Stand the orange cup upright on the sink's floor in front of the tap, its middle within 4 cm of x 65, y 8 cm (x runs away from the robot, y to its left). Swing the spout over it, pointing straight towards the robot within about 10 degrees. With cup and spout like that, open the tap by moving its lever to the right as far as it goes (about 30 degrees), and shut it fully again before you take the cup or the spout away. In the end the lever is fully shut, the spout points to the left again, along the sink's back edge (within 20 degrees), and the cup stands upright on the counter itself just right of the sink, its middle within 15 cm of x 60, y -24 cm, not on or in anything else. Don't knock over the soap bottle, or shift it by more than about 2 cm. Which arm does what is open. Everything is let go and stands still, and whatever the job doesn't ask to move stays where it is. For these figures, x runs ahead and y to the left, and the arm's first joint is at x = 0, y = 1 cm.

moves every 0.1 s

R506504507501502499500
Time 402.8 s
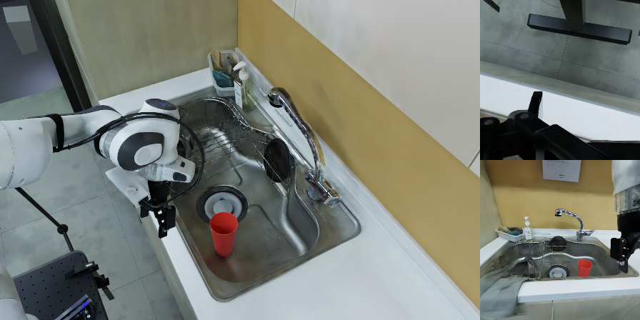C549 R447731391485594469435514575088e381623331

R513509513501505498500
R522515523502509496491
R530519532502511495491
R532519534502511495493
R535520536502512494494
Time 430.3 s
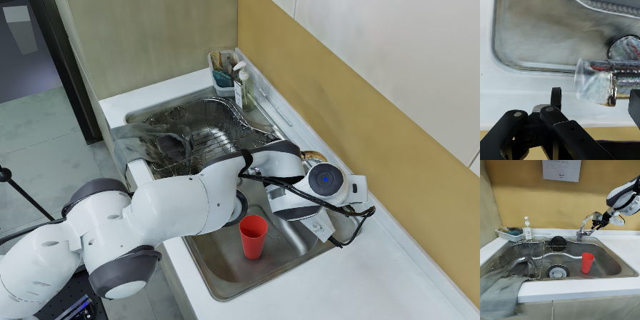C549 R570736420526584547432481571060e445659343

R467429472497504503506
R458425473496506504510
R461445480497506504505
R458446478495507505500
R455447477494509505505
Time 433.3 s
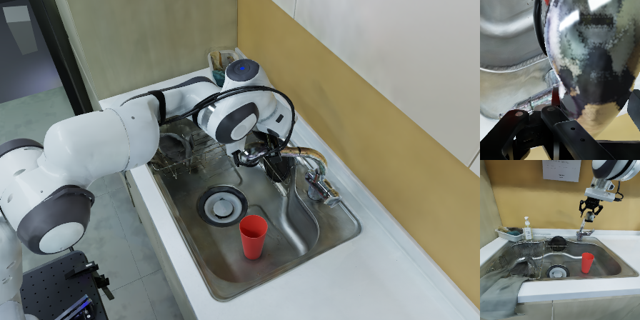C549 R529710442528593523490479597058e419638350

R486497553515524499500
R491497553516523500500
R495497554516523501500
R500497556516523501500
R505496557517522501500
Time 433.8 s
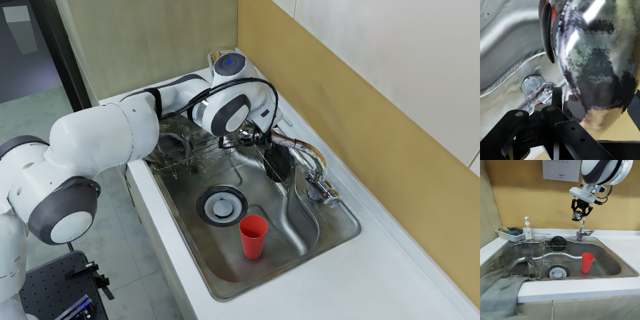C549 R528710457534589529517464592058e420640356

R510496558518522501500
R515495557518522502500
R520494555519522502500
R524493554519521502500
R529491552520521502500
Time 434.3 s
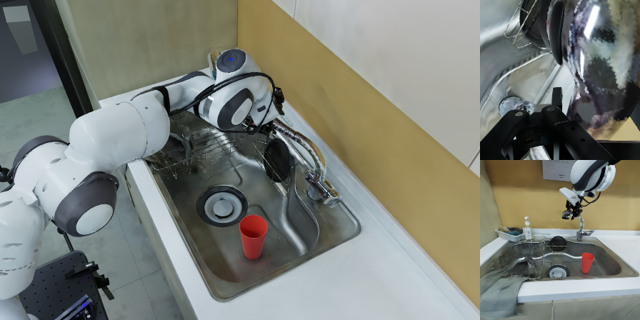C549 R532711470538586534538452579058e424647363

R530490549520520503500
R525489540517515502500
R524488535516514502500
R523487530515513501500
R522485527514512501500
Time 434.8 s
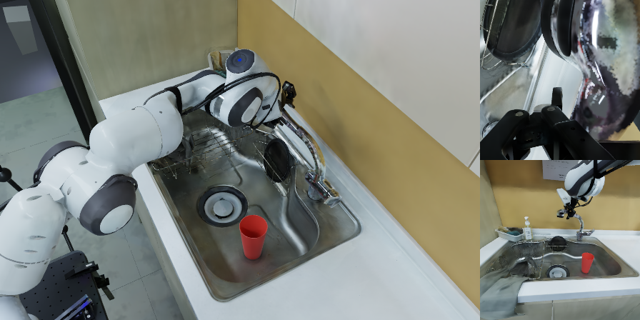C549 R540712481541582540555443561058e429658370

R520485525513510501500
R517485520511508500500
R515486517509507500500
R514486515508507500500
R513486514508507500500
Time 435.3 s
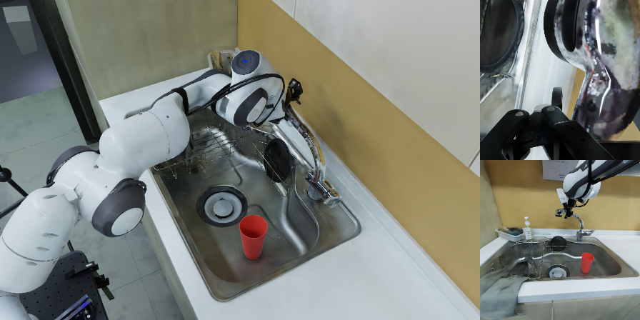C549 R544711485543580543560440552058e432665373

R513487513508507500500
R513487512508507501500
R510487511507506501500
R508487509506504500500
R506487507505503499500
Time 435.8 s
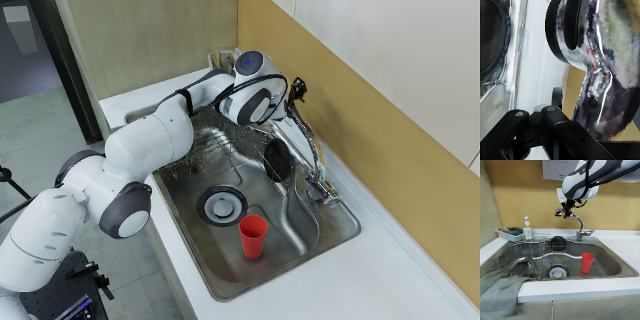C549 R547711487544578545563438547058e434669375

R504488505504503499500
R503488505504503500500
R503487505504503500500
R503487504504503500500
R502487504504502500500
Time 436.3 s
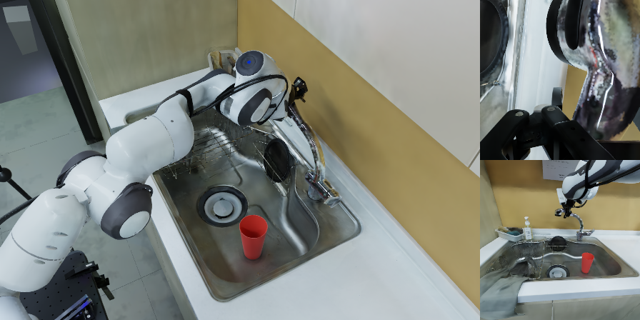C549 R547711488544578545563438546058e434670375

R502488504503502500500
R502488504503502499500
R501494502503502499517
R500500500503502499517
R495492496504502499517
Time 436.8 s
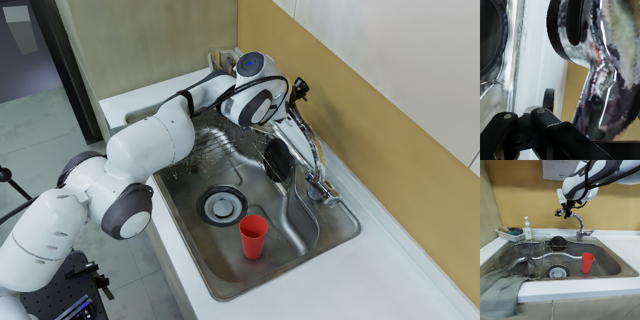C549 R548712488544578545563437546073e434670375

R488482492503502500507
R477464483503502501508
R468451474502502501506
R461451464500499503506
R456459455497496504500
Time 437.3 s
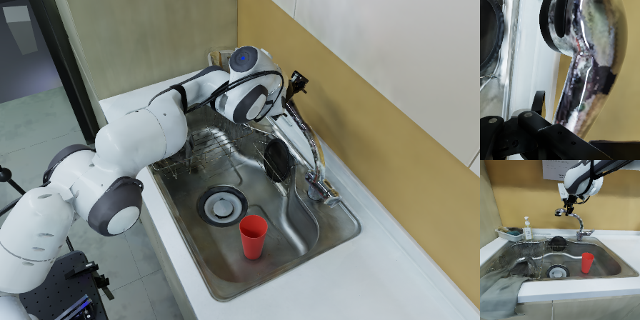C549 R546704485546576546561435545084e431662372

R456481449492491505496
R455501447488487507500
R459509457490489507500
R460514460489488507496
R460516461489486507500
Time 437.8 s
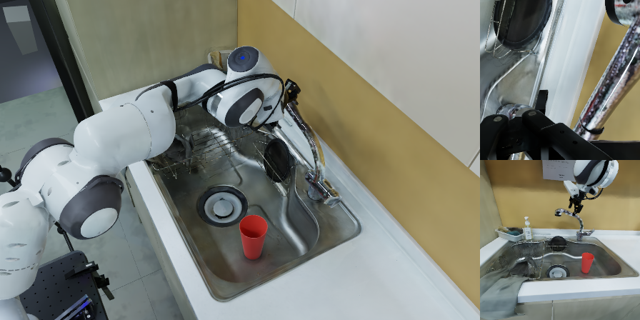C549 R538703470538583541557444560079e426649363

R463512468491488506500
R464512466490487506495
R463514463489485506495
R465510469491488506500
R466513468490487506500
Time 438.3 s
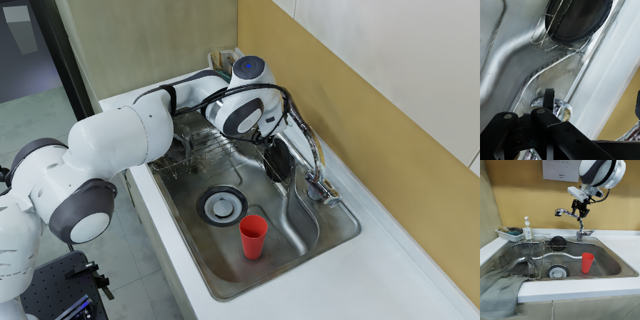C549 R532713459527591532547458578070e424645358

R465517467489486506500
R468514472491488505500
R469518472490488505492
R469522471489487505492
R471519473490488504494
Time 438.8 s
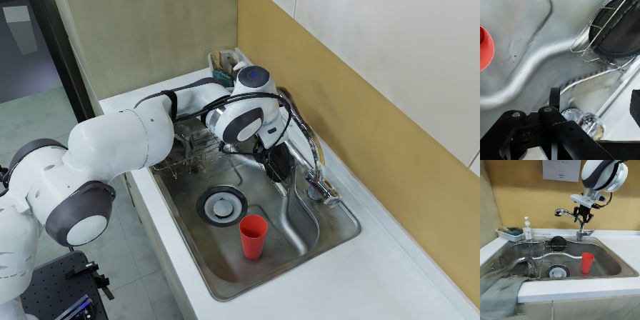C549 R525723450516596524536472589062e424644357

R474523474489488504500
R476527473488487503500
R478527476488487503500
R480532479488487503495
R482536482488488503495
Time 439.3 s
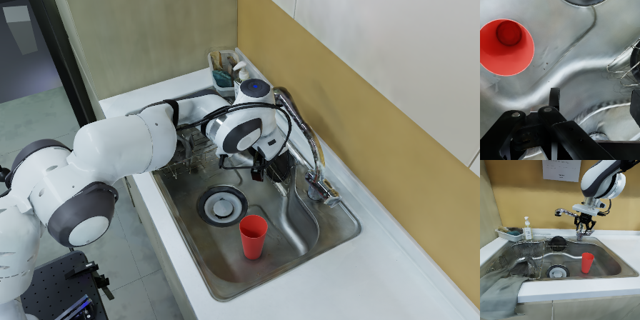C549 R520736443509599512522486597059e425645357

R484538483488488503495
R485540485488487503500
R486541487489487503500
R487540488489487502500
R489528491491491501500
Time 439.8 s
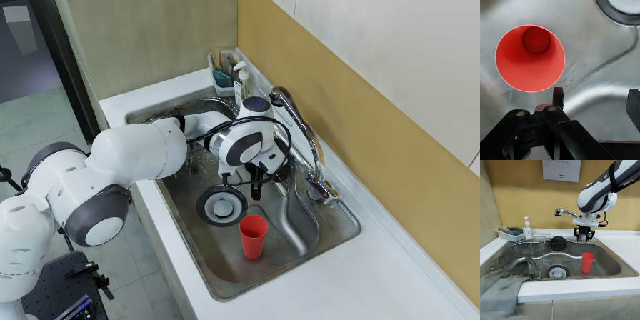C549 R517754438504600500507500600057e429650360

R490524492492492501500
R491518493492492501500
R493516493492492501500
R494513494493493501500
R496510496494495500500
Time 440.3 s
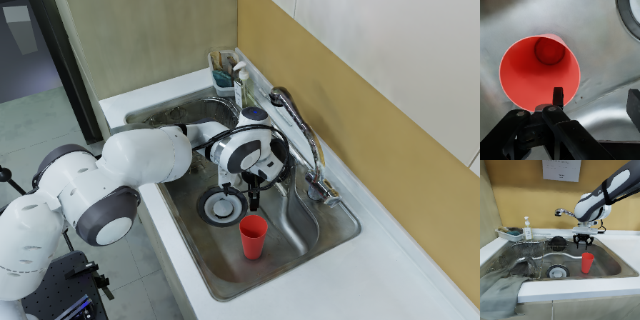C549 R514765436501600493497507600057e432654363

R497504497495496499500
R498501497496497499495
R498499497496497499495
R498499497496497499495
R498500496496497499500
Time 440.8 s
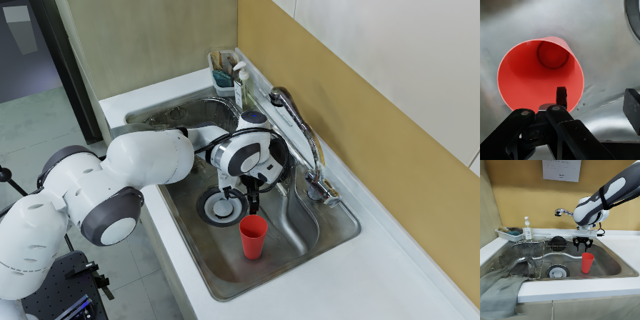C549 R513769435501599490493510599052e433656364

R498501496495497499500
R499500497496498499500
R499497498496498499500
R499494498497499499500
R500491498
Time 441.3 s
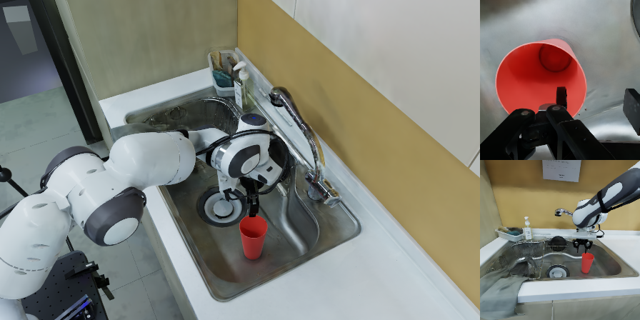C549 R513771434501599488491512599052e433658365

R500490498
R499490498
R499491498
R498492499
R498493499
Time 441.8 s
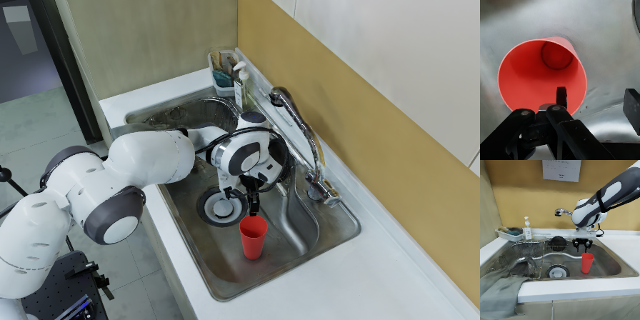C549 R513770435501599487491513599052e433658366

R498494498
R499496497
R499497497
R498498497
R498500498
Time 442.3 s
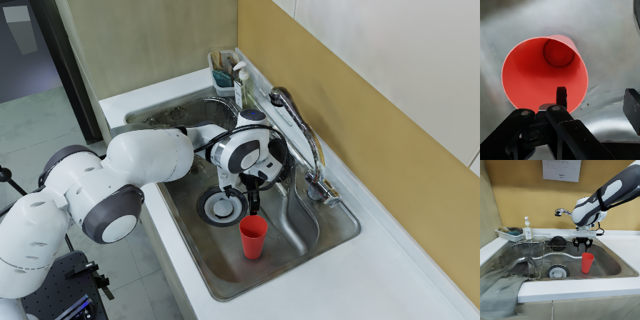C549 R514769434502599486490514599052e432657366

R497501499
R497501499
R497501499
R498500499
hold
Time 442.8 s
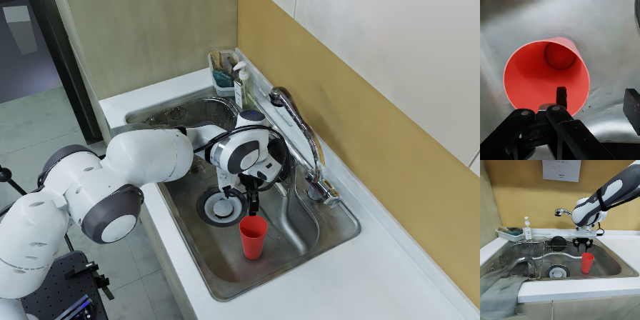C549 R513769434502599486491515599052e432657366

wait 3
R501501502
R501501502
R501501502
R501501502
R502511500
R502520498
R503533496501500499491
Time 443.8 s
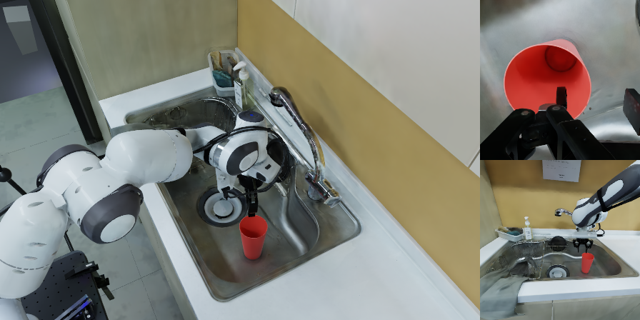C549 R512771433502599486491514599051e432657366

R505542495501500499491
R507543495501500499490
R507540496
R507527498500500499484
R507516500500500499487
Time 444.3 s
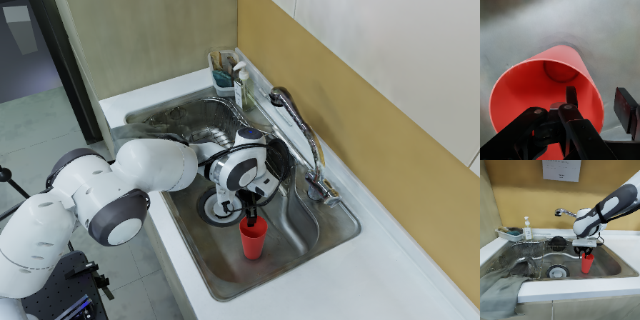C549 R512782431502599486491514599037e435660366

R507507502500500499463
R507504502500500499473
R507503502500500499474
R507503502500500499484
R506503502500500499494
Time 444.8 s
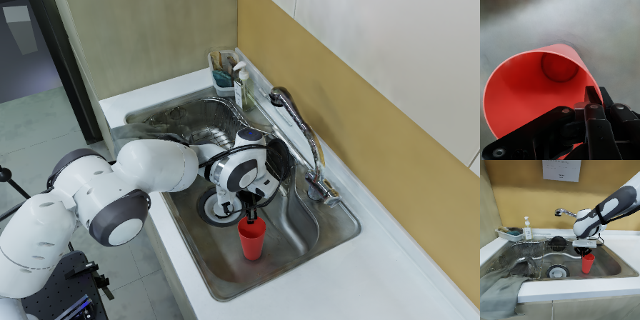C549 R513783431502599486491514599004e435661367

R505503503
R504503503
R503503503
R501503502
R500503501
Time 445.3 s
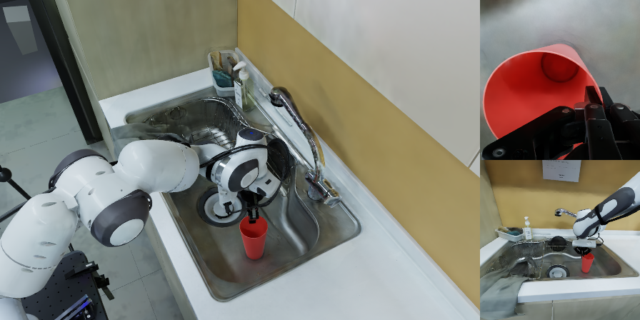C549 R514783432503599486491514599004e435662367

R499503500
R499503499
R499492498
R499482498
R500462497501500501497
R500443495
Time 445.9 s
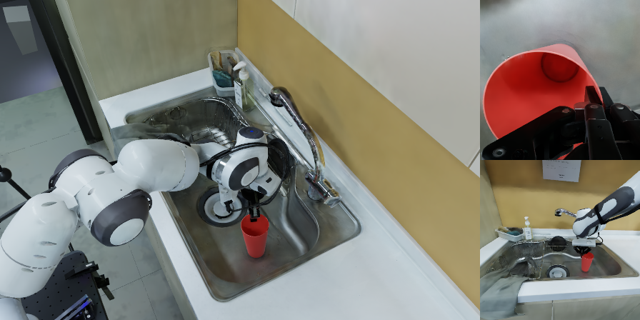C549 R516781433504599487491513599004e435661367

R497423492
R494410490501500503497
R490428491502499504497
R488429491503499505497
R487430491503498506497
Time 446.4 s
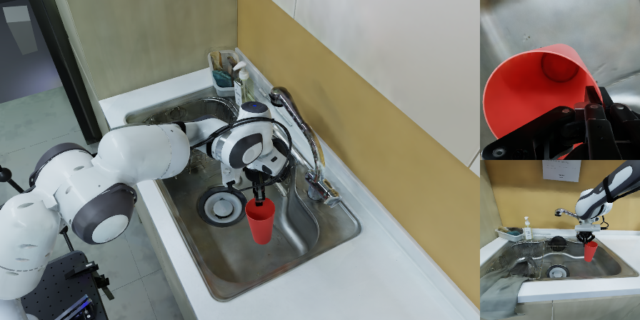C549 R519757431506599487493514599004e430652363

R489425486503498506497
R491418482503498506497
R494419471504498506497
R497423461504498506497
R499440455503498506497
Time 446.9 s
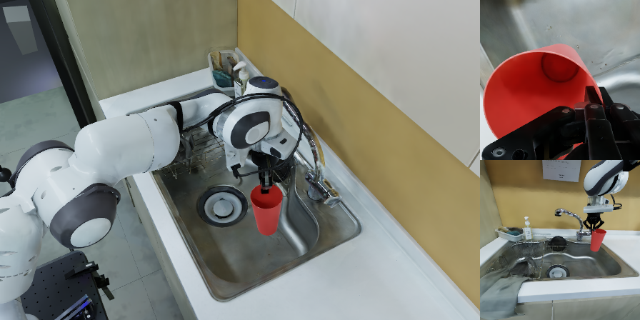C549 R521734424505599488494512599004e426646357

R499456453503497505497
R499468455503497505497
R493479468503497505497
R492485466502497505497
R491488462502497505497
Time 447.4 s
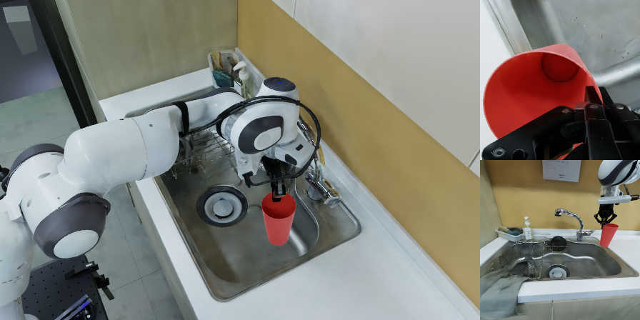C549 R528723409504599488493512599004e425642350

R493489455502497505497
R490489463503498504497
R491489461503498504497
R492490461503497503497
R494491457504497503497
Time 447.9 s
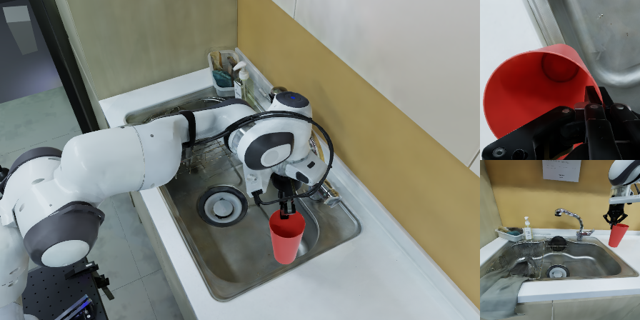C549 R532722394503599487493513599004e425640346

R492491466504497503497
R494492465504497502497
R496492464504497502497
R498493460505497501497
R496493469505497501497
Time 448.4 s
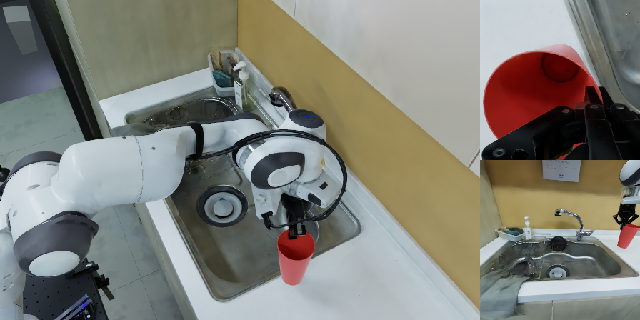C549 R536722379501599487493513599004e425639342

R497494467505497501497
R497495466505497501497
R499496463505497501497
R499504464505498501497
R497509469505498501497
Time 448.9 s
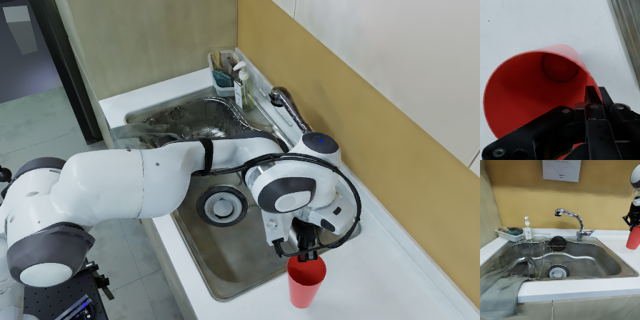C549 R541724364501599487493513599004e426639339

R495512478505497501497
R493515488505497501497
R492515496505497500497
R492514500504497500497
R492512501504497500497
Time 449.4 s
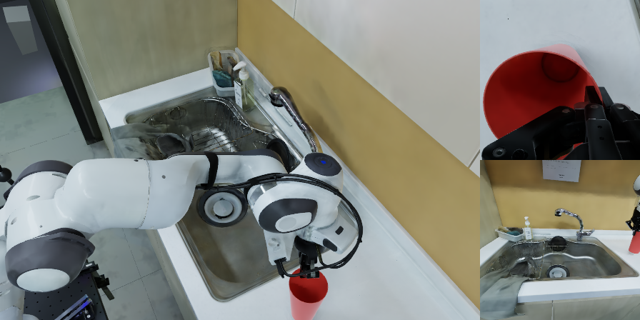C549 R542730359501599487493513599004e427639337

R492506501504498501497
R492504501504498501497
R493504501504498500497
R493505502504498500497
R493506502504498500497
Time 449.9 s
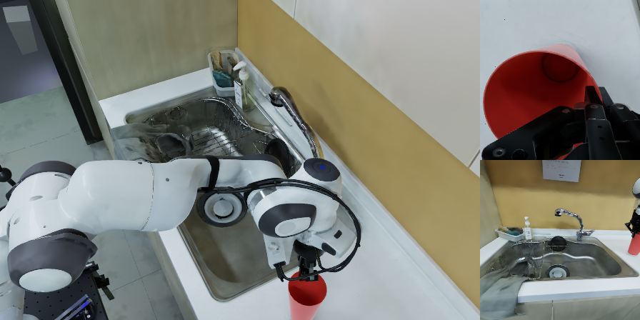C549 R542734359501599487493513599004e428639337

R493506501504498500497
R493503501504498500497
R493500501504498500497
R493500501504498501497
R492500501504498501497
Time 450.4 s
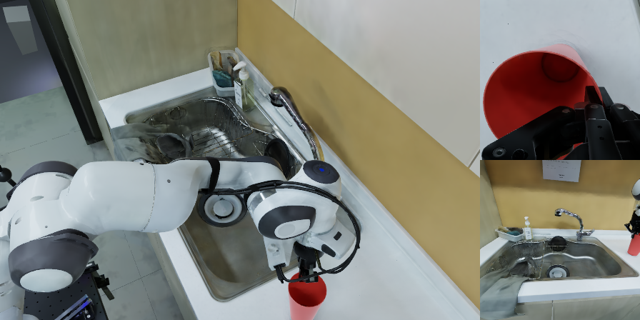C549 R542735359501599488492512599004e428639337

R492500501504498501497
R492500502503499500497
R492501503
R493501503
R494501503
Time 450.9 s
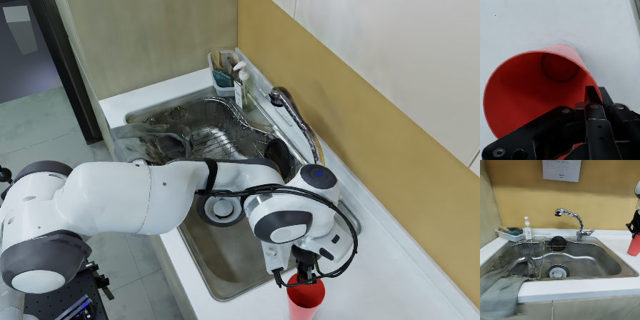C549 R540734359502600491491509599004e426638336

R497501503
R499501502
hold
hold
hold
R500500501500500501540
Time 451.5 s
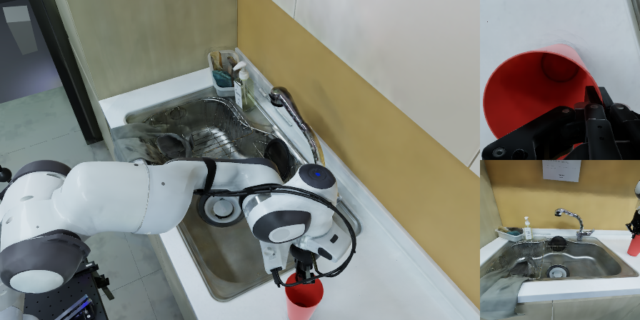C549 R540734359501600491491509599004e426638336

R500499501500500501540
R501497500499500501538
R504493499499500500528
R505482499499500500526
R505472499499500499517
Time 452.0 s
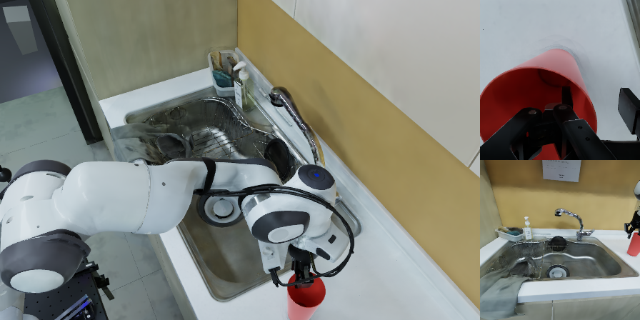C549 R539735360500600492491508599048e425637336

R505454501499500500523
R504438502499500500515
R503429503499500500528
R503427504499500500518
R503438503499500500521
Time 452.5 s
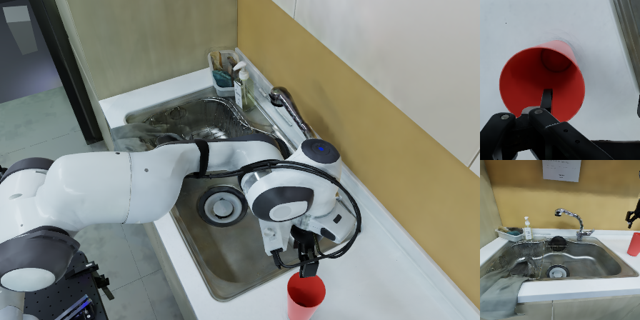C549 R539717362501600492491508599077e423636336

R503451502499500500515
R504468499499500500505
R504481498
R504487496
R504489496
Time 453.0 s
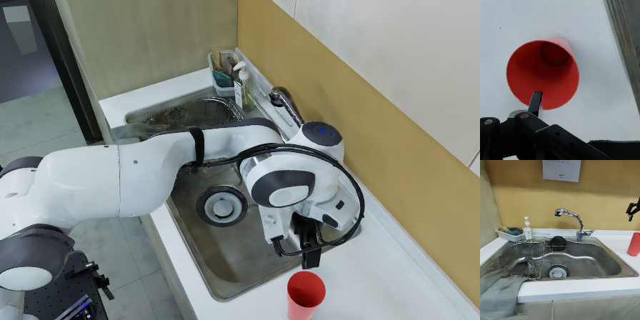C549 R539710363502600492490508599088e422635336

R504489496
R504489496
R505490497
R505493497
R505498497
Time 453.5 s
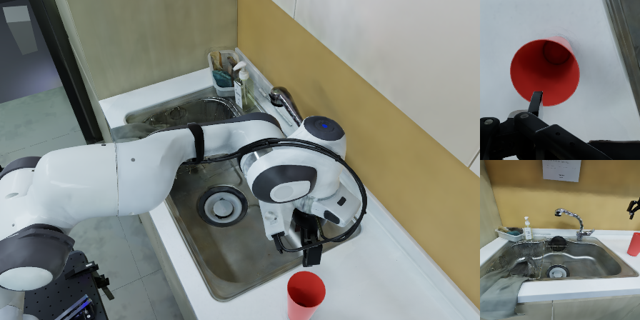C549 R539707363501600492490508599088e422635336

R504501497
R503503497
R502502498
hold
hold
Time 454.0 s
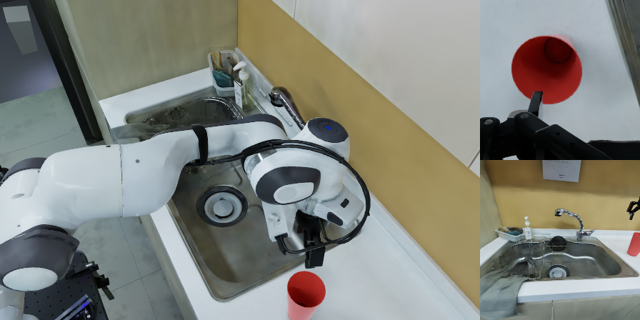C549 R540708362501600492491508599088e423636336

R499498499
R499498499
R498499499
R498499499
R498499499
R498499499
R498499500
R498499500
R498499500
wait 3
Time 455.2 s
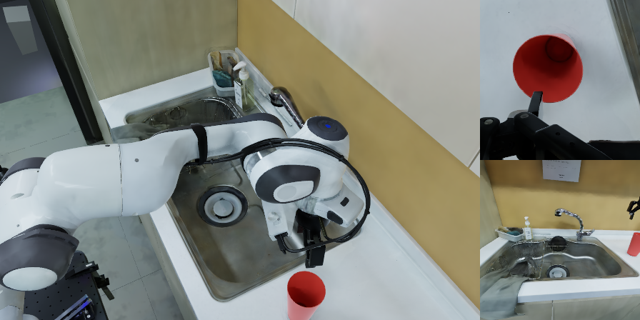C549 R540707362501600491490509599088e423636336

hold
hold
hold
R499502500
R499502500
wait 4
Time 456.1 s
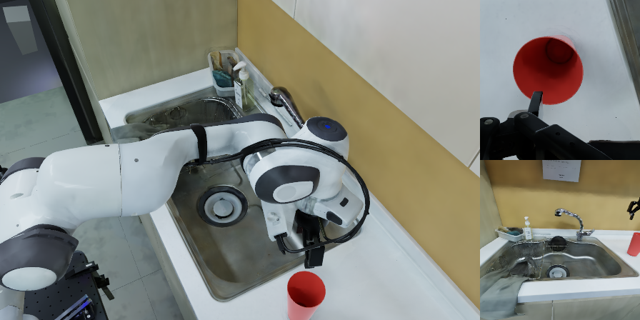C549 R539707362501600491490509599088e423636336

hold
hold
hold
hold
hold
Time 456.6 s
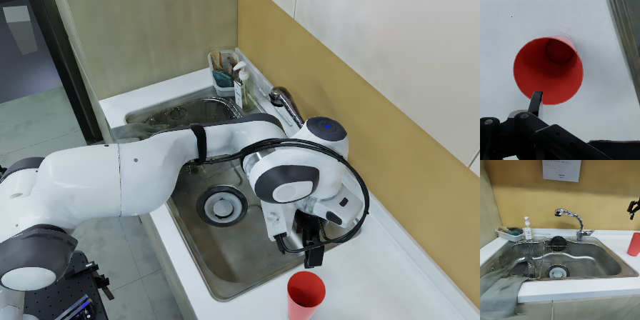C549 R539707362501600491490509599088e423636336

done
